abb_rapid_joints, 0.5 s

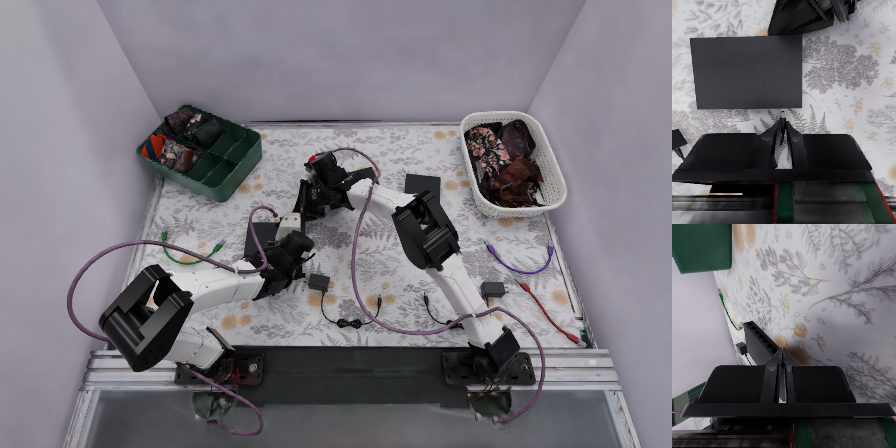R joints 39 146 115 -16 -30 46, 400 162 17, 14 76 -64, 16 -65 -74, 0. L joints -43 79 31 -6 -28 -32, 256 154 27, 70 0 -72, -2 -100 -1, 9. Camera -188 19 950, 52 2 -85, 0 -100 -2
T_ROB_R: MoveAbsJ [39.3,146.4,115.1,-16.0,-29.9,46.1], vmax, fine, tool0;
T_ROB_R: g_MoveTo 0.0;
T_ROB_L: MoveAbsJ [-42.9,79.2,31.2,-6.3,-28.0,-32.1], vmax, fine, tool0;
T_ROB_L: g_MoveTo 8.6;

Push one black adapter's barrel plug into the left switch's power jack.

T_ROB_R: MoveAbsJ [39.3,146.4,115.1,-15.9,-29.8,46.1], vmax, fine, tool0;
T_ROB_L: MoveAbsJ [-41.8,81.1,32.3,-4.8,-28.0,-31.4], vmax, fine, tool0;
T_ROB_L: g_MoveTo 0.0;
